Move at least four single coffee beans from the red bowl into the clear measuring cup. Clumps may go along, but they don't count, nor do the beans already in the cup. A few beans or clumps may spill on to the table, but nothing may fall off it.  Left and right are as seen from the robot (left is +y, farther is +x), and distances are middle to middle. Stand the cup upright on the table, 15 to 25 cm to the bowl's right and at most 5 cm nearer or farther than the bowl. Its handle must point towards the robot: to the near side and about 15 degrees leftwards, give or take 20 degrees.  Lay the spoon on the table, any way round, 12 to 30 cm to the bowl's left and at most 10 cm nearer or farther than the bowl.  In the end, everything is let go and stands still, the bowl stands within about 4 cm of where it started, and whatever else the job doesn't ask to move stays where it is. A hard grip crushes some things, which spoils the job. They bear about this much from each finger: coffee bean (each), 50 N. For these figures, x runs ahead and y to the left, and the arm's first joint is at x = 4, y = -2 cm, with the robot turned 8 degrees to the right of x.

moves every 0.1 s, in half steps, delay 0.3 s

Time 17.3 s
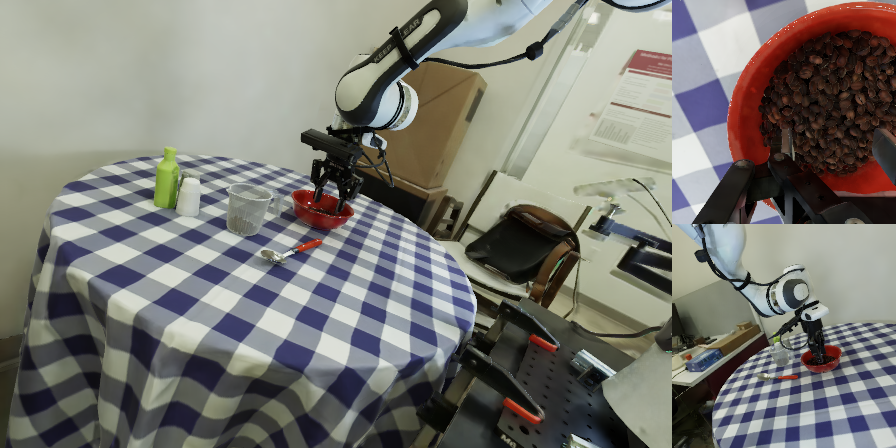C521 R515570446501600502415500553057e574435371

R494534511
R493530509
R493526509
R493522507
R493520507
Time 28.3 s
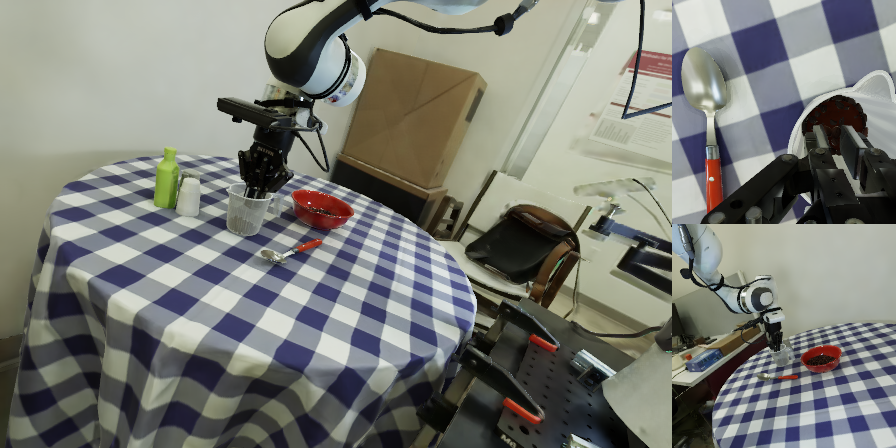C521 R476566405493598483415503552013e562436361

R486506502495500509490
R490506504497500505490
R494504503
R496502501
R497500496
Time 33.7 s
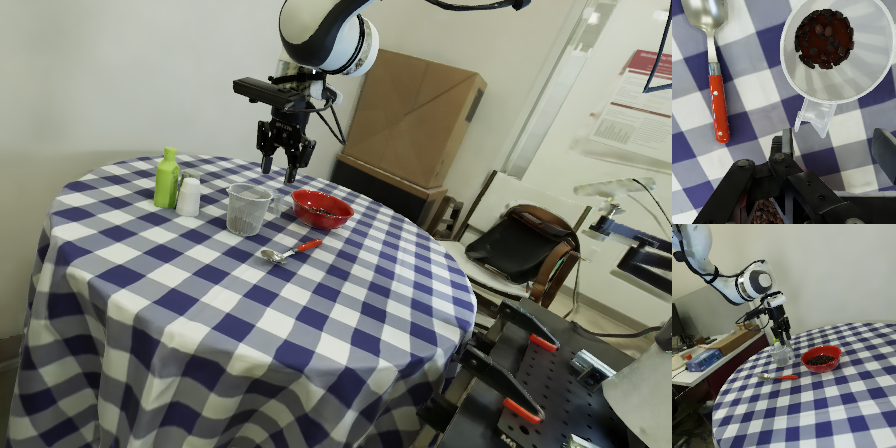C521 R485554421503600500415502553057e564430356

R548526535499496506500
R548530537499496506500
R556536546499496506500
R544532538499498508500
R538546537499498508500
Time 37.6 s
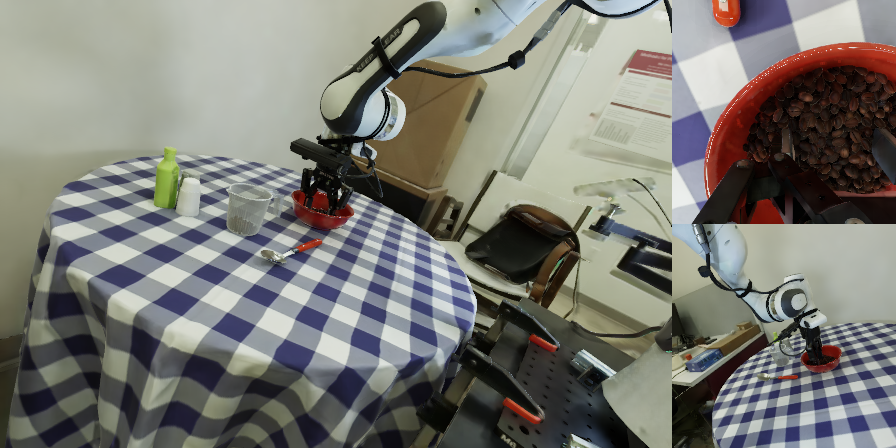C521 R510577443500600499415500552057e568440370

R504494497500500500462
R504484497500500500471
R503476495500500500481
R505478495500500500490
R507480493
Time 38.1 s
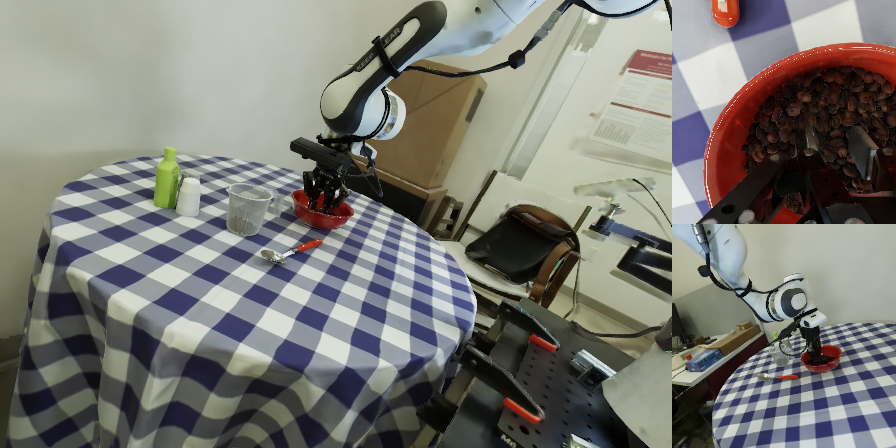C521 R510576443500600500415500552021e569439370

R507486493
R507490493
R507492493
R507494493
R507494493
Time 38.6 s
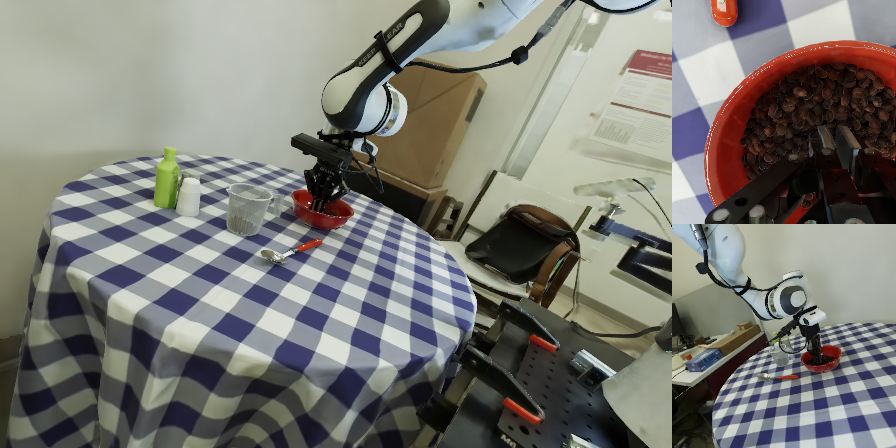C521 R510574444499600500415499552006e569438369

R505494495
R504496497
hold
hold
hold
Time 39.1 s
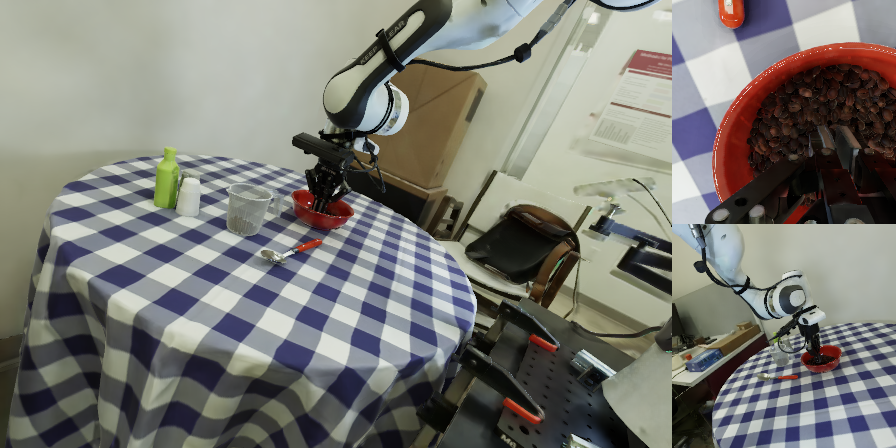C521 R510573443499600500415500552006e569437369

hold
R498508502500500498538
R496514501500500498538
R494518503500500500535
R493518505502500500526
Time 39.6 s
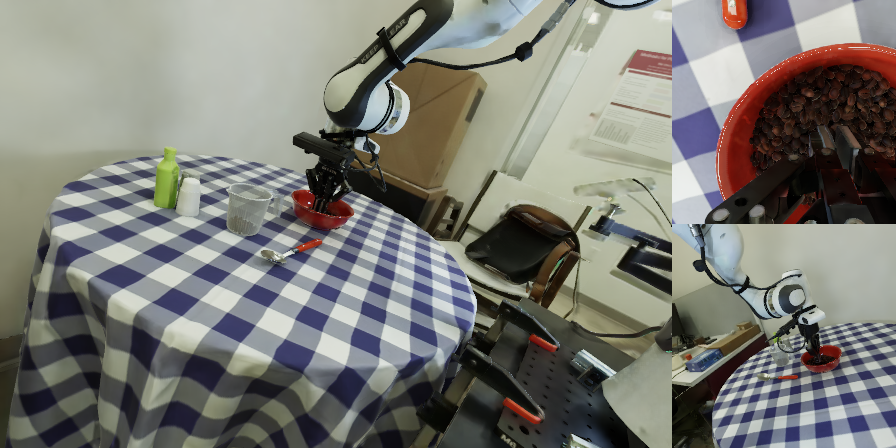C521 R511573442500600499415500552007e570437369

R493520505502500500517
R493524505502500500508
R493522505
R491520506
R491518507
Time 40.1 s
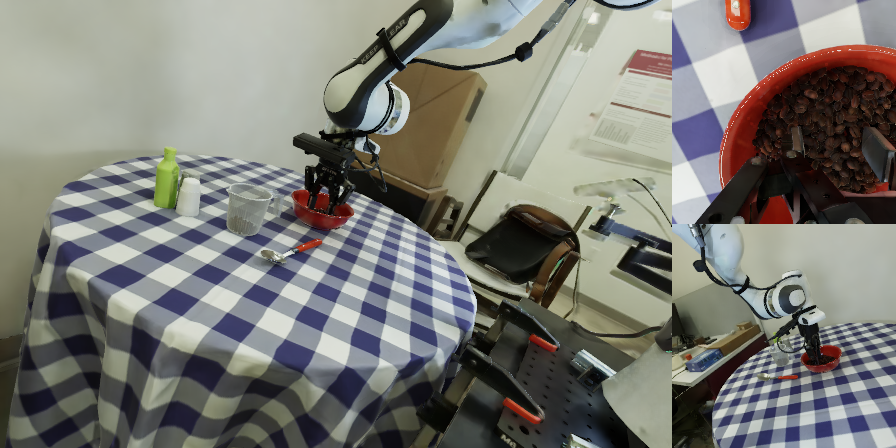C521 R511573442500600499415501552044e569437369

R489516508
R489516510
R489514510
R490510512
R492506511
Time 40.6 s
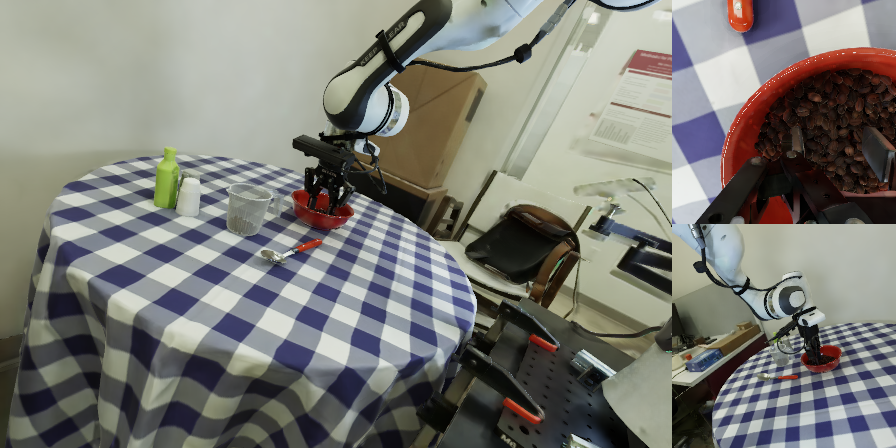C521 R511575441501600498415501552044e569437369

R495502509
R499500504
hold
hold
R500498498500500500460
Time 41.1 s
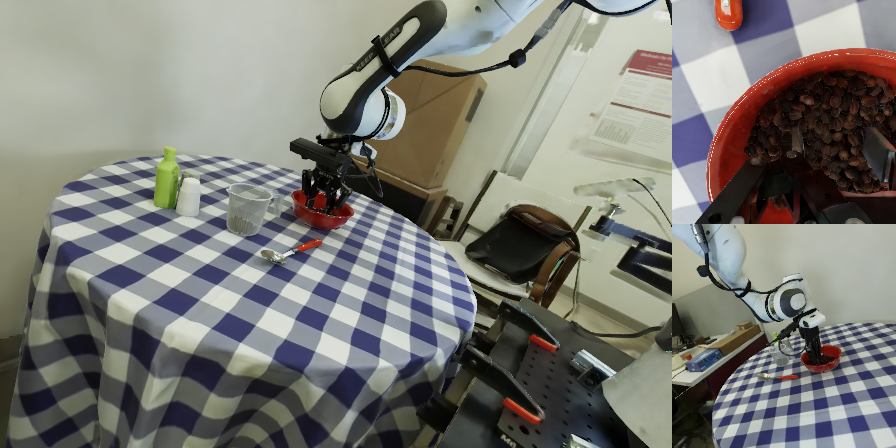C521 R510576443500600500414500552044e568439369

R500498498500500500460
R502498498500500500460
R502498498500500500469
R502500498500500500478
R504500497498500500487
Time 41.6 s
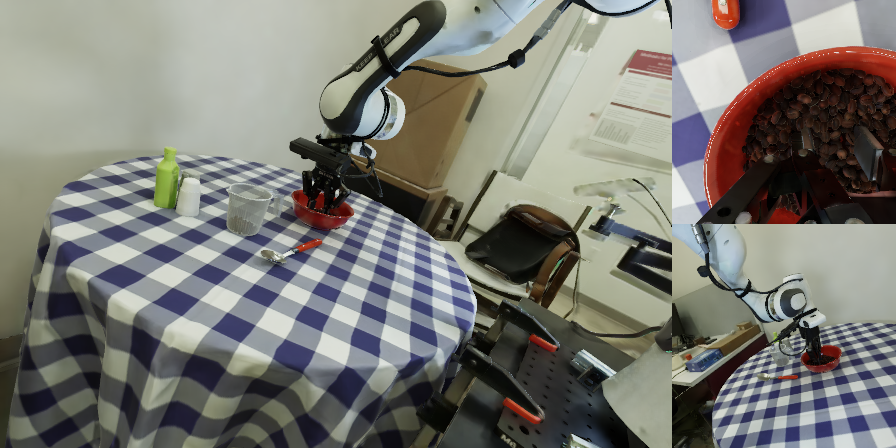C521 R510576443500600500414500552027e568439369

R504500497498500500494
R504500497498500500494
R504500497498500500494
R504500497
R504500497
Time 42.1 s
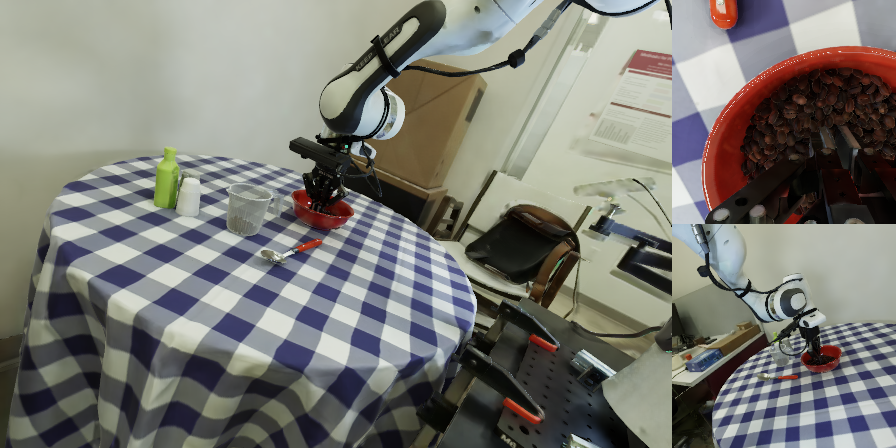C521 R510576443500600500415500552005e568439370

R504500497
R504500497
R503500495
R501500496
R501500496
R501500496
R501500496
R501500496
R501500496
R501500496
R501500496
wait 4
R500488498
R499478496
R490446489498500500494
R480414487496500503494
R457394468495500507494
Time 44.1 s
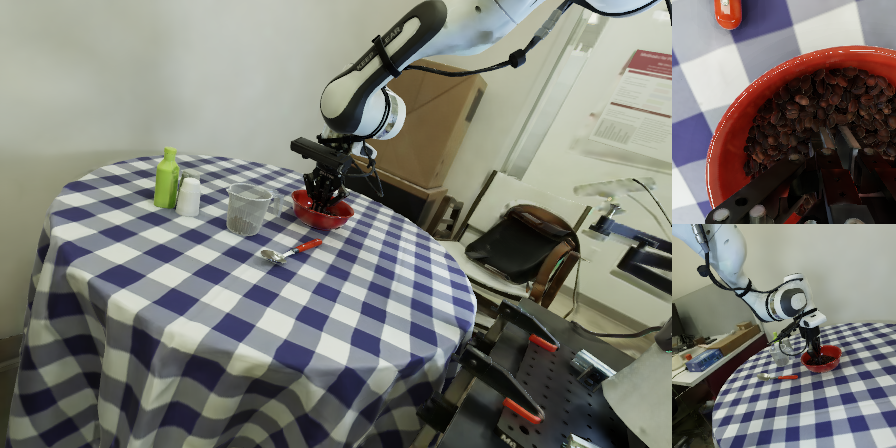C521 R510576442500600499414500552005e569439369

R437388449491502509494
R431408436493500507494
R431432434495500507494
R432452438495502505494
R453472459498506502494
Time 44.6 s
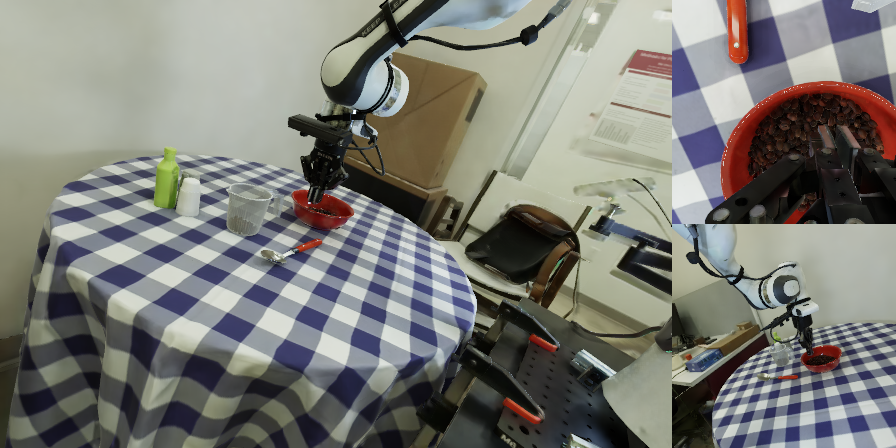C521 R504564436497600494414501551005e570433366

R452478463498506502494
R445478462499506504494
R434476454497506505494
R448476468498508502494
R442480467498508502494
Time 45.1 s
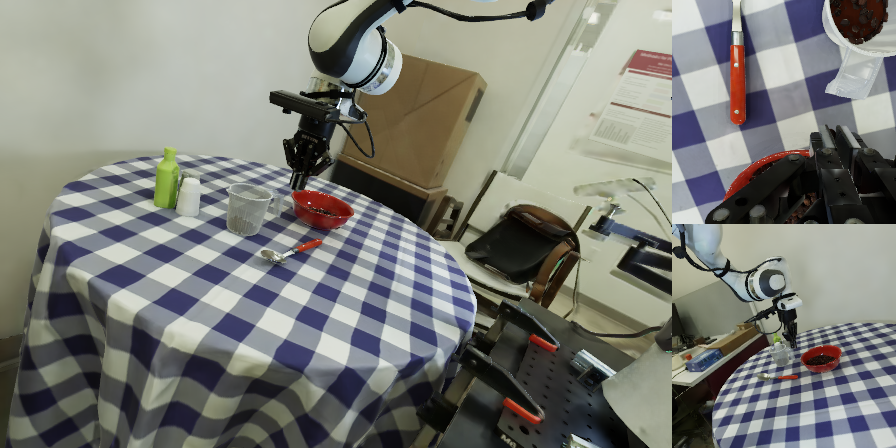C521 R493557424495599489413501549005e569428362

R436486466497508505494
R429490461497506505494
R429508463497506505494
R435522472497506505494
R443530485499508504494
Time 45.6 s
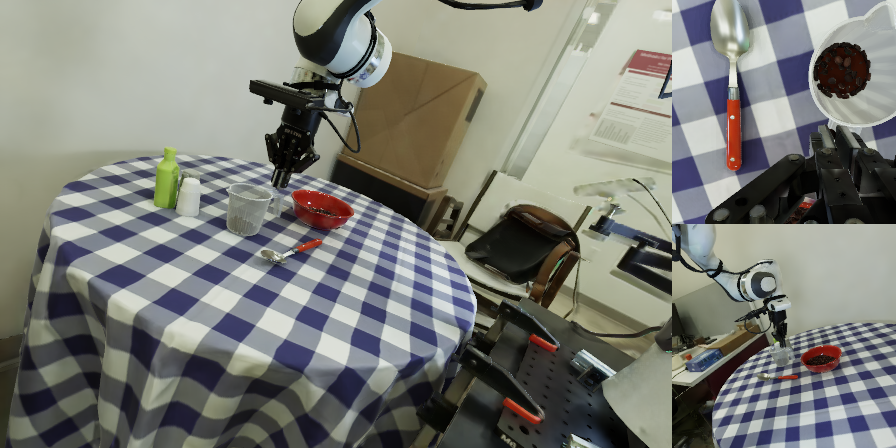C521 R484555413492598484413501549005e567428359

R456540501499508504494
R461542512501508504494
R467540519503508504494
R467536523505508505494
R467530523505506505494
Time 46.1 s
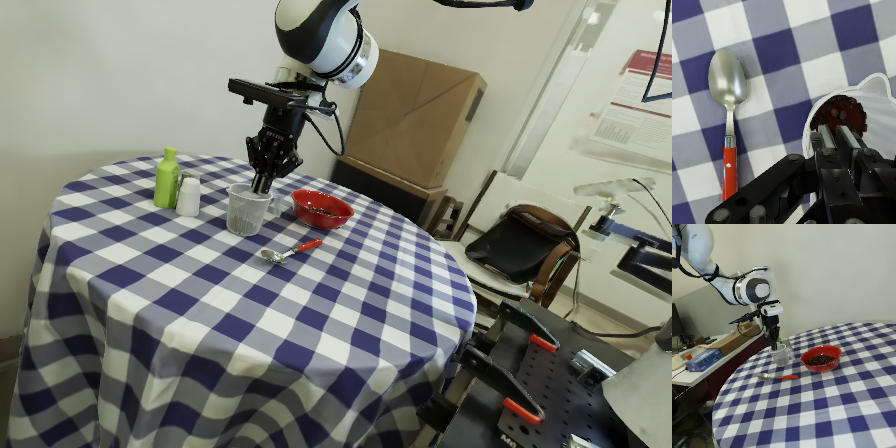C521 R478559404491597480413503549005e565430358

R467524521505506505494
R467522521505506505494
R467522521505506505494
R469524521505506505494
R471520523505504505494
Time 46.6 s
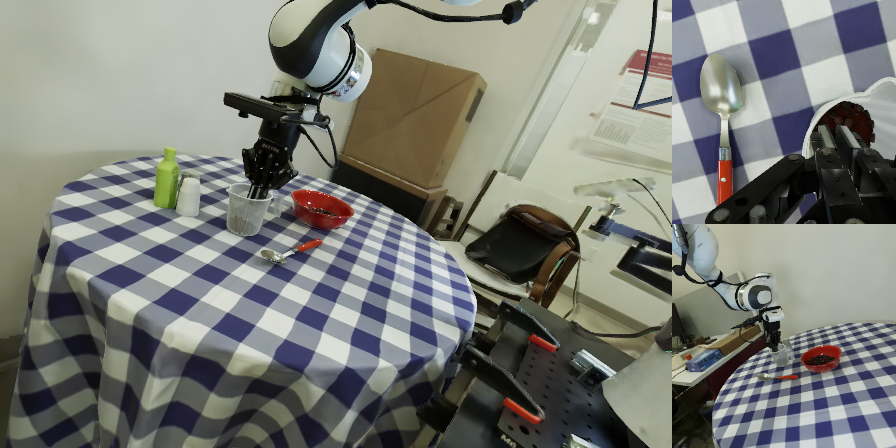C521 R477564403491597478413503550005e563434359

R471514523505504505494
R471510525505504505494
R471506525505504505494
R471504525505504505494
R473504524505504505494
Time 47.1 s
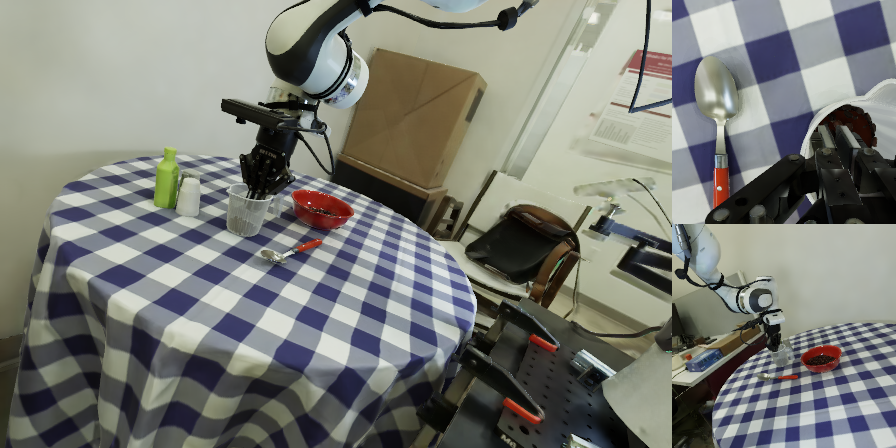C521 R477567402491597478414503550005e562435360

R477506522505504503494
R486506516
R491506509
R499502504
R500500502
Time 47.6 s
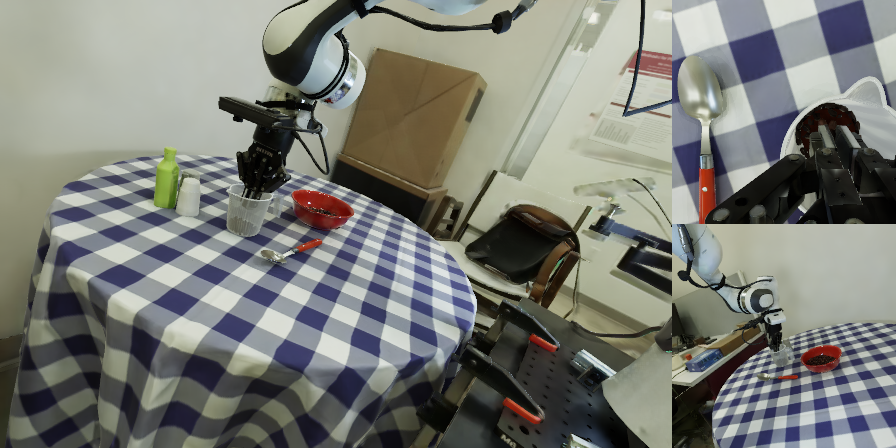C521 R474567405488597479414501551005e561437360

R502498500
R504496499
R504498497
R504498497
R504496497
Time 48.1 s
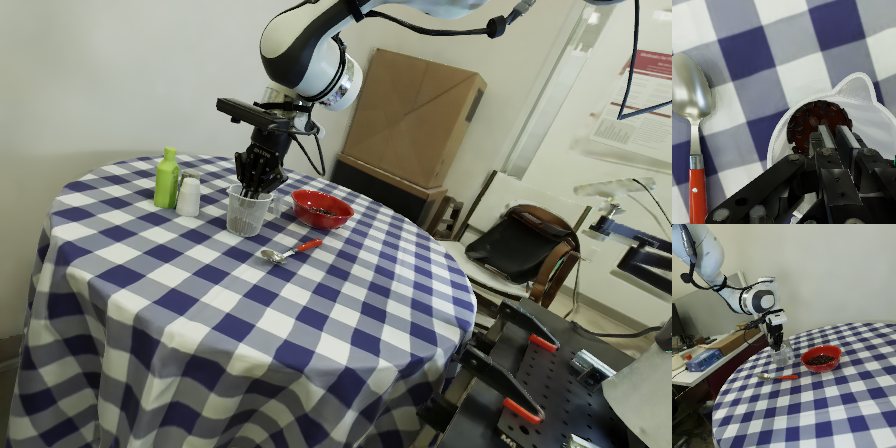C521 R473568406488597480415500552005e561438361

R504496497
R504496499
R504496499
R504496497500500500514
R504496497500500500506
R504496497500500500505
R504496497
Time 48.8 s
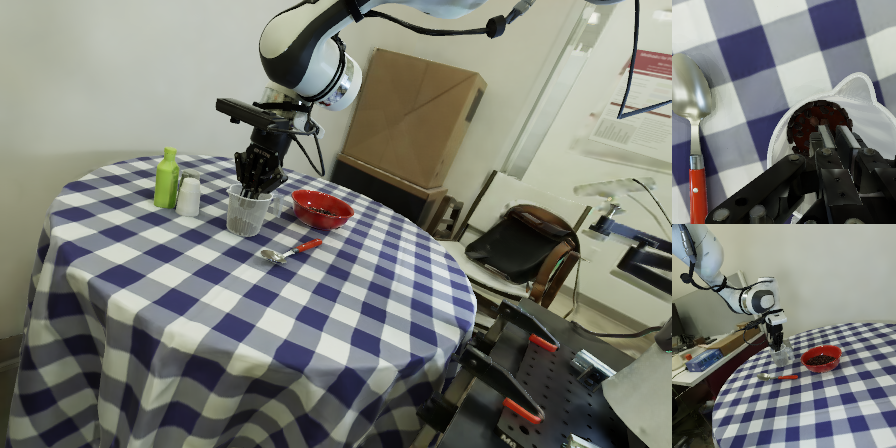C521 R473568406488597481415500552005e560438360

R504496497
R504498497
R504498497
R504500497
hold
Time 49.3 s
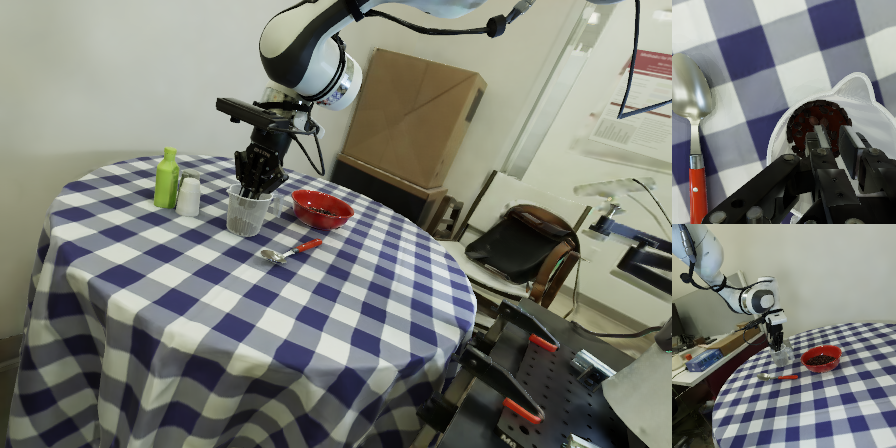C521 R473567406488597481415500552011e561438360

hold
hold
hold
hold
R501482506504500497500
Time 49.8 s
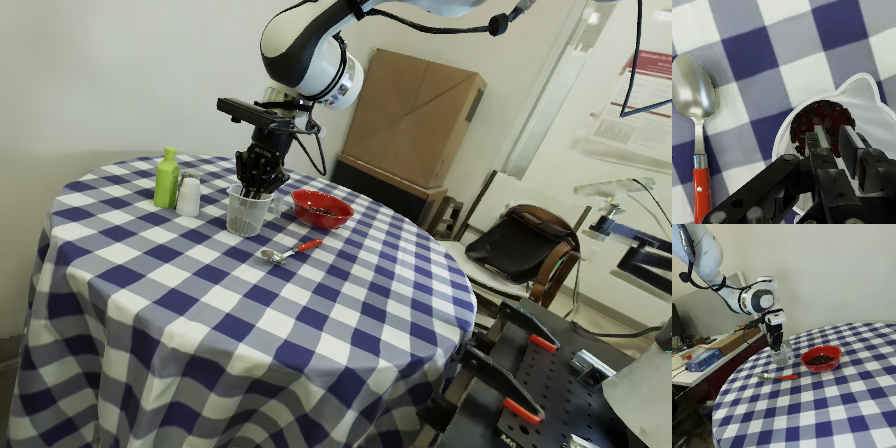C521 R473567406488597481415500552011e561437360

R504464510509500494500
R508438525520500487500
R513418534529498481500
R517426534531498477500
R518440527527498478500
R519468517518498483500
R518490513510498488500
R518502509505498491500
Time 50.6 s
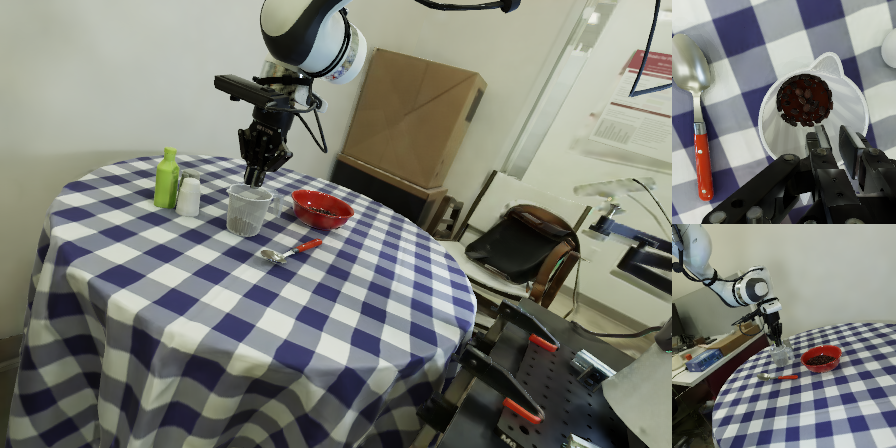C521 R473557410493599492415498553011e560433355

R515506508503498491500
R513504506503498491500
R509504505503496493500
R507502503503498493500
hold
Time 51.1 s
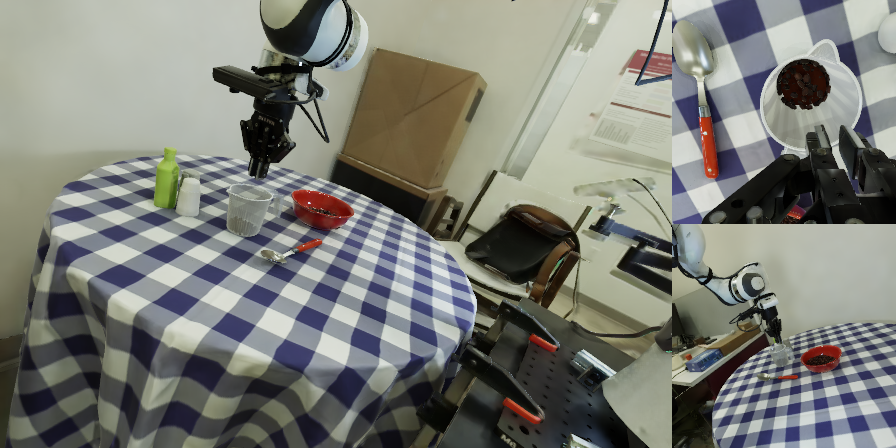C521 R474553412497600498415499553011e560430351

hold
R494500501
R494500503
R494500503
R496502503
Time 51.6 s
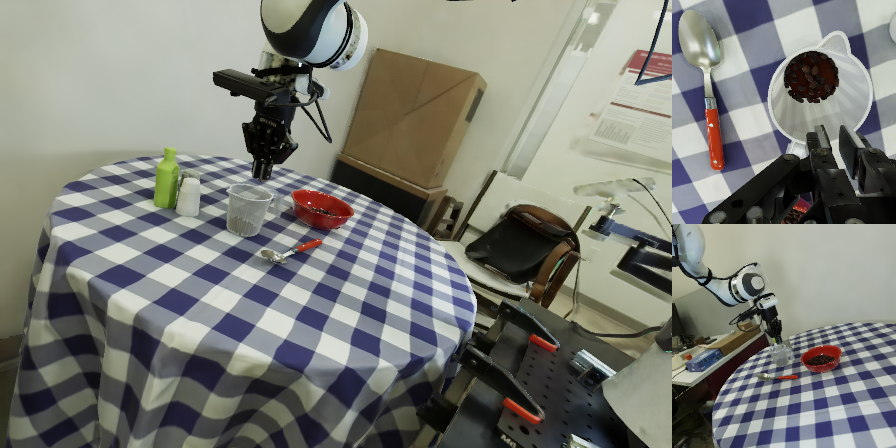C521 R476553412501600500415501552011e560430351

R496504503
R496504503
R498504502
R505504495501494504522
R514504488501488506522
R534504468504474512519
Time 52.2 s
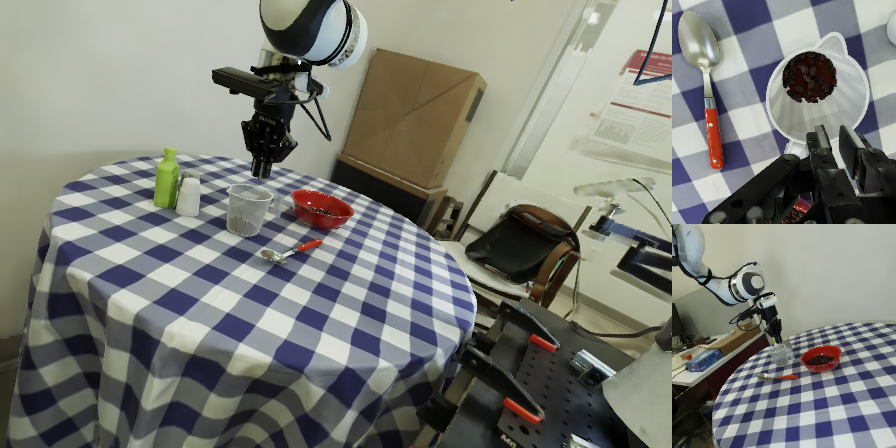C521 R475553412501600500415501552011e560430351

R551500451506462515510
R551492451504466514500
R553498449504470514500
R548504456502472514500
R541506465502478512500
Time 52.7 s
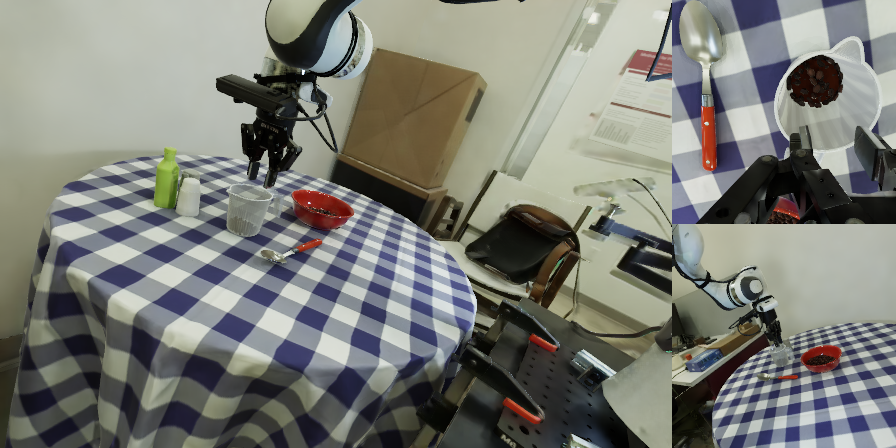C521 R477556410497600502410497543033e561428351

R533514477501484508500
R522514484501490506500
R513514490501492506500
R507514493501494506500
R505518495501494506500
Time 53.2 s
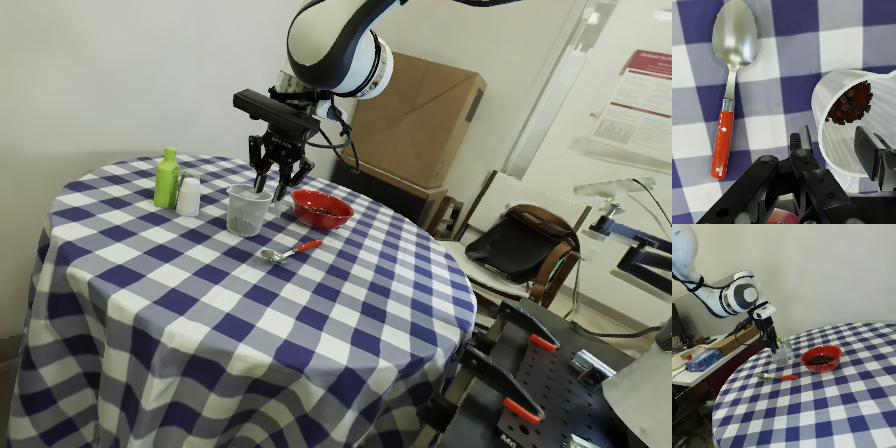C521 R483559405493600503406492532033e564424350

R504518497501496506500
R502520500501496504500
R502520500501496504500
R500518500501496506500
R498512500501496506500
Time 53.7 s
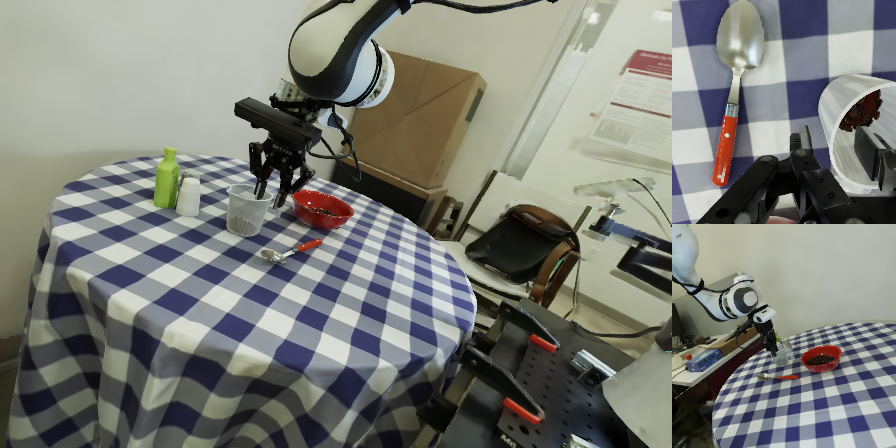C521 R483562404492600503405492531033e564425350

R498508500501496506500
R498504500501496506500
R498500502501496506500
R498500502501496504500
R500500500501496504500
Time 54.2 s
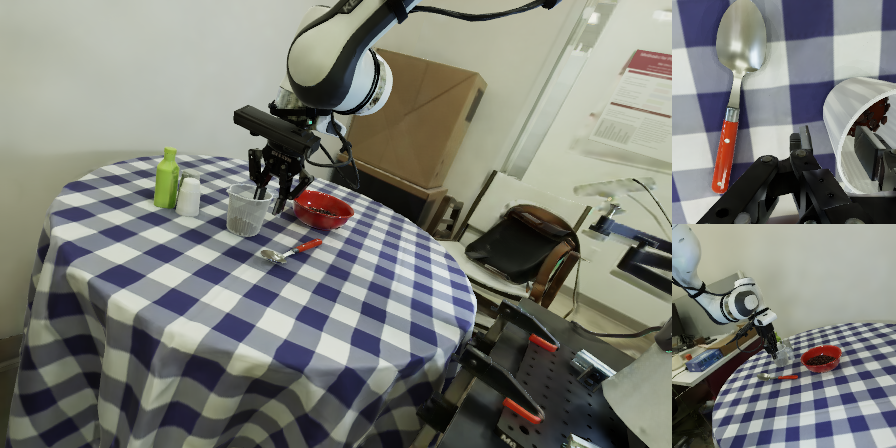C521 R484565404492600503405492531033e563426350

hold
hold
R504502497
hold
hold
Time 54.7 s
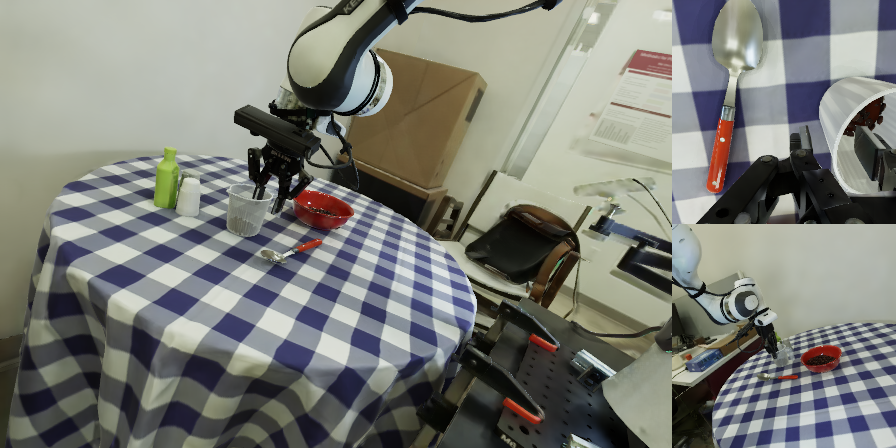C521 R483564404491600503405491530033e563426351

hold
hold
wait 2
R500496500498500500466
R500496500498500500466
R500496500498500500470
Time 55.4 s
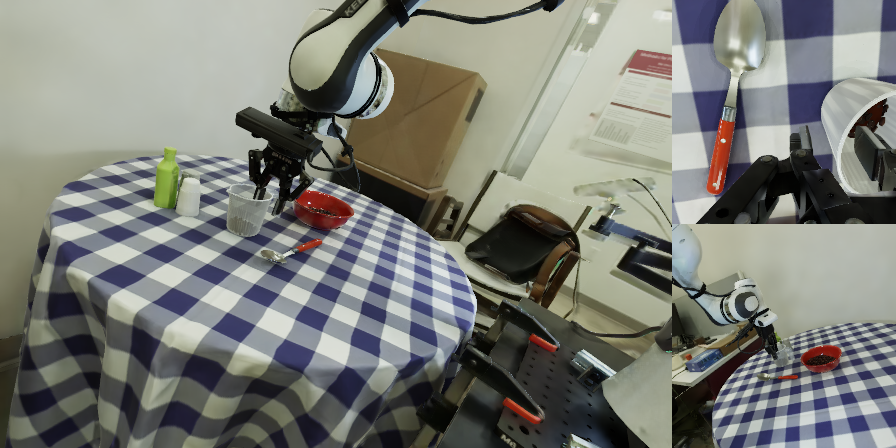C521 R484565404490599503405490529033e563426351

R500496500500502500479
R500496498500500500489
hold
hold
hold
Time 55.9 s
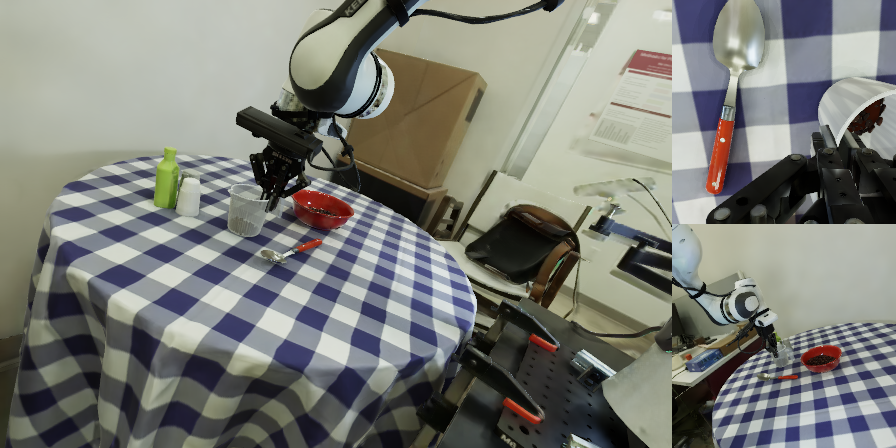C521 R483565404490599503405490529003e563426351

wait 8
R502486502
R502474502
R505442505500504500497
R507414509500508500497
R522402525500520500497
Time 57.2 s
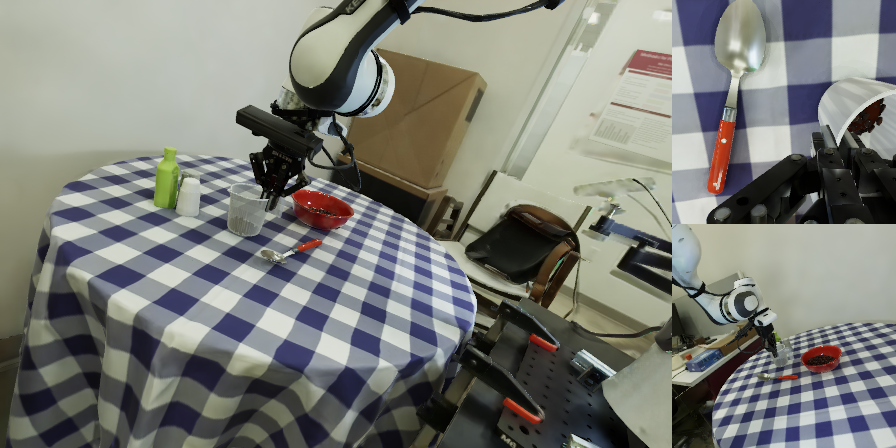C521 R483564404490599503405490529003e564425351

R536400539500532500497
R553426554502542500497
R561454565502548500497
R551480555502542498497
R550498559500542498497
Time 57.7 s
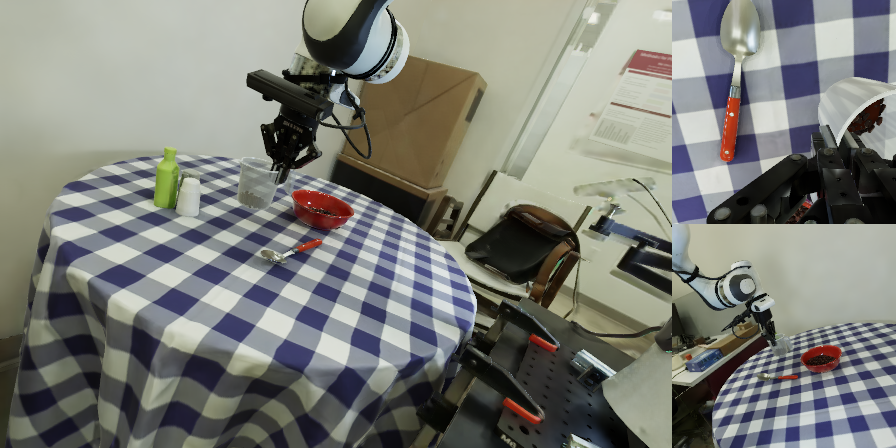C521 R486549408490599503408490537003e569418348

R548506563500542500497
R542506560500540500497
R545506570502542500497
R546508576502544500497
R539508571502540500497
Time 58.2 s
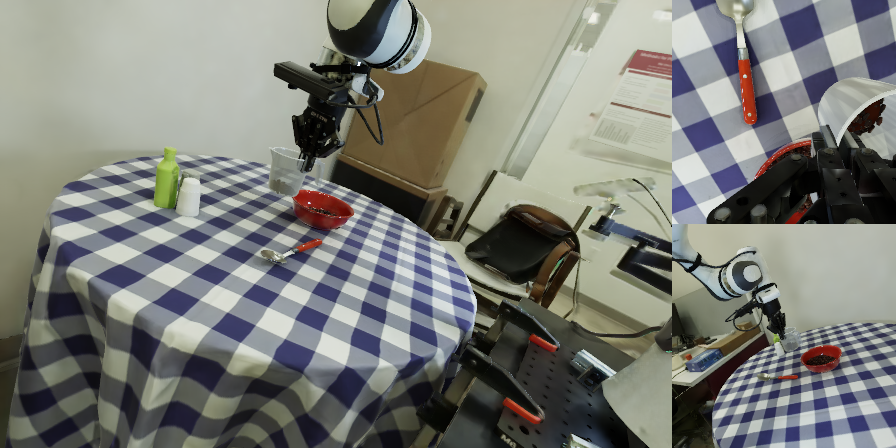C521 R496544419491599505420490559003e573415348

R540510577500540500497
R540512585500542500497
R533512582502540498497
R532514590502542498497
R533518592502544498497
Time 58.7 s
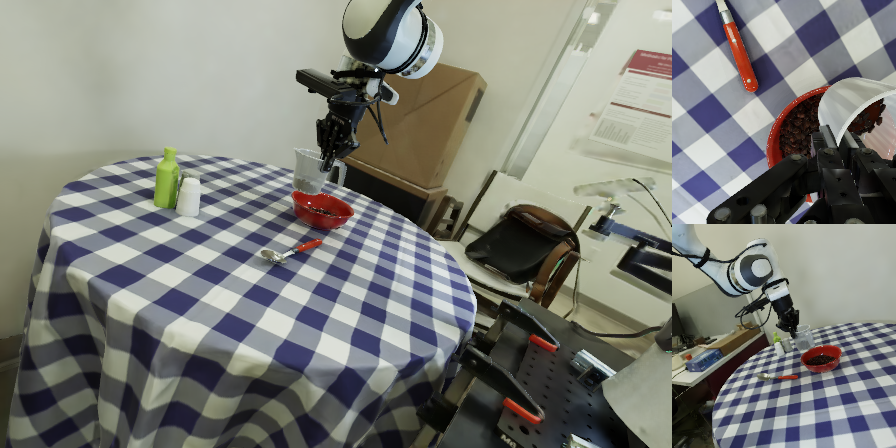C521 R506543430493599507436490576003e575415350

R528518587502540498497
R531520592502540498497
R532518598502542498497
R529518593504540497497
R532520598504542497497
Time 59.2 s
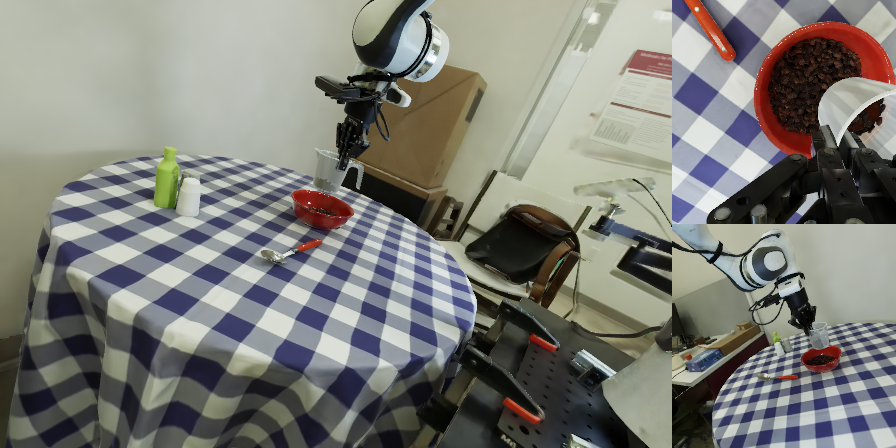C521 R515543442495600508456491589003e575417353

R532524600504544497497
R526524591502538498497
R525538593502542498497
R525550595502548498497
R516548578504538497497
